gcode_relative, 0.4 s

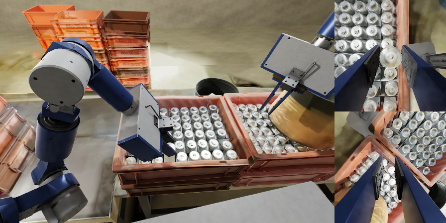R 379 -356 411, -6 27 -96, 82 56 11, 16. L 350 -68 342, -6 -48 -87, -99 13 0, 31. Base. Head -11 46. Camera 118 -11 721, 69 -14 -71, -20 -98 1

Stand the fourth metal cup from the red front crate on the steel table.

T1 G91 G1 X0.0 Y0.0 Z0.0 A0.0 B0.0 C0.0 S15.0
T2 G91 G1 X-0.1 Y0.2 Z24.3 A0.0 B0.0 C0.0 S25.3
